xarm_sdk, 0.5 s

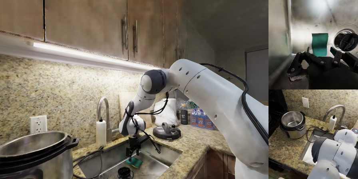R 625 -174 32, -1 0 -100, -11 99 0, 85. Camera 35 401 541, 70 -71 1, -71 -70 -3
arm.set_servo_cartesian([625.1, -174.0, 31.9, -179.8, -0.4, -173.7])
arm.set_gripper_position(850)

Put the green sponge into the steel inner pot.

arm.set_servo_cartesian([623.3, -171.2, 7.3, -179.9, -0.2, -171.7])
